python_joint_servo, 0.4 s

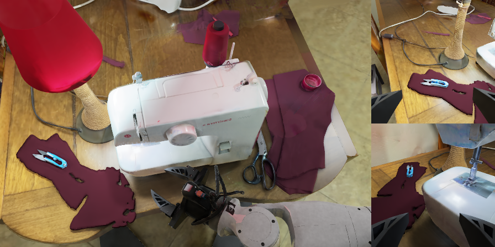R joints -69 -30 7 -134 38 6 -32, 274 28 112, 62 70 -36, 75 -67 0, 57. L joints 130 -63 -166 -127 -17 48 -82, 259 412 274, 75 -33 -57, -39 -92 1, 90. Camera 106 3 796, 42 -8 -91, -18 -98 0
right.servo_j([-1.212, -0.524, 0.120, -2.341, 0.667, 0.107, -0.554])
right.gripper.move(0.057)
left.servo_j([2.266, -1.102, -2.900, -2.223, -0.289, 0.845, -1.432])
left.gripper.move(0.090)

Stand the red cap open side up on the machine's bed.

right.servo_j([-1.268, -0.299, 0.120, -2.395, 0.653, -0.069, -0.557])
right.gripper.move(0.067)
